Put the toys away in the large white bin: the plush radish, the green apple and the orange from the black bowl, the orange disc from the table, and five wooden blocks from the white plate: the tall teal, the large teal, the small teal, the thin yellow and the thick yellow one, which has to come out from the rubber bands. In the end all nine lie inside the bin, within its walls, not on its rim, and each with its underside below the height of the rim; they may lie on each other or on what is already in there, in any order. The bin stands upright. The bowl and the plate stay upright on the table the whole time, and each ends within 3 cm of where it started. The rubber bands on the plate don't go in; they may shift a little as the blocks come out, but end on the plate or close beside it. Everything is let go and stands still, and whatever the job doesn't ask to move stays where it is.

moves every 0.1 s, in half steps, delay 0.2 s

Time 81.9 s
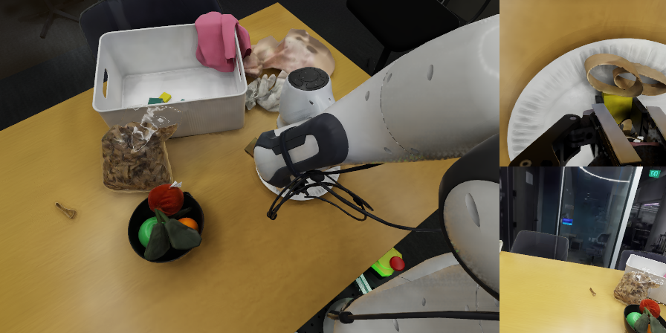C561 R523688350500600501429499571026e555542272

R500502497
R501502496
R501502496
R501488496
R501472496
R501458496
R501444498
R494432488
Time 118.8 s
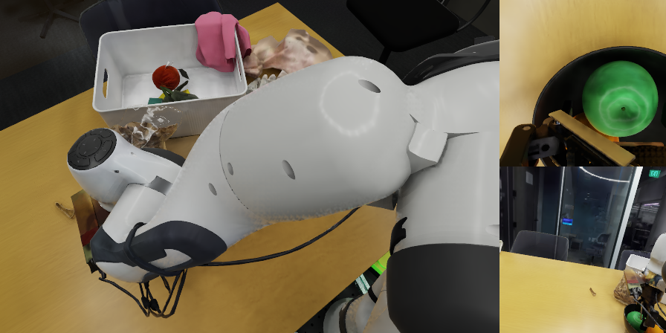C561 R446678308500600501457499590084e537544271

R484518508
R483508510
R483506510500502500460
R484508508500502500460
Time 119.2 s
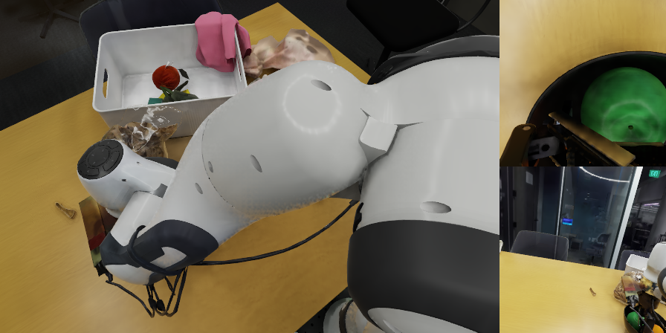C561 R446684308500600500457500590084e533546274

R488510506500500500460
R492512504498500499460
R496512502498500499460
R497510500498500499460
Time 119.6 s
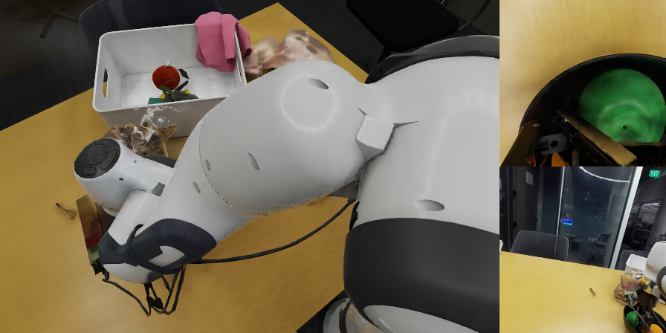C561 R444684309500600501457499590074e532546275

R501510498
R502508497
R502508497
R502508497
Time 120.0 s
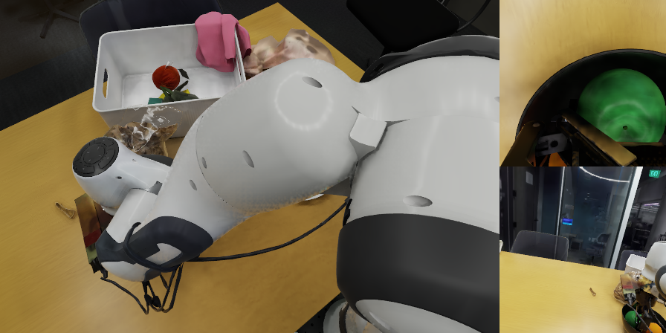C561 R443684309500600501457499590074e532547275

R504484495
R504458495
R505414496
R506372495
R511334498
R518314499
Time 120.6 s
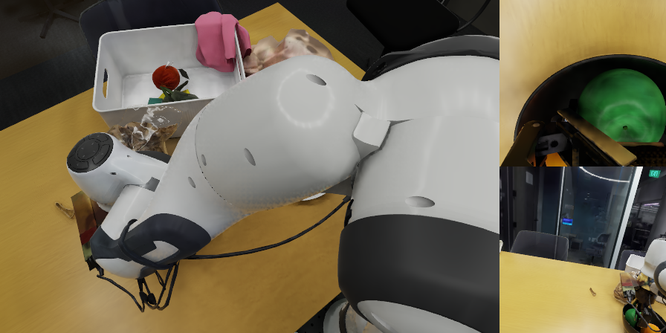C561 R442681310500600501457499590074e533546274

R523356492
R530386513495498504490
R536414535493498502490
R538434556492498501490
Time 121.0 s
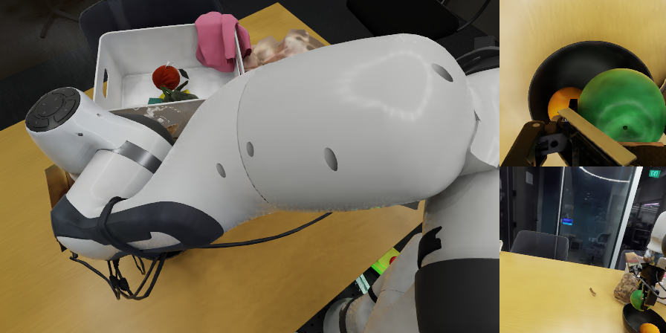C561 R442659313501600503459497591074e542543269

R537442568492500501490
R528456546492498501490
R525458544492498501490
R523458542492498501490
